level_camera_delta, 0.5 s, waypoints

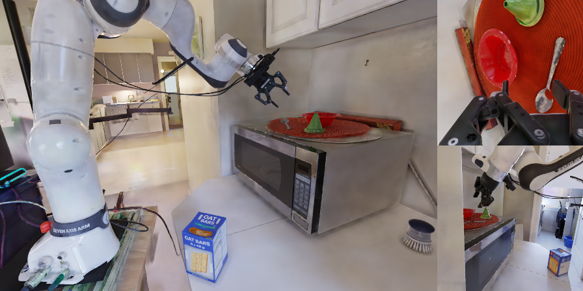R 265 58 869, 73 69 -2, -69 73 2, 62. Camera 491, -1 27 96, 100 4 0

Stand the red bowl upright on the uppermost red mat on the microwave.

R502502500500500500500
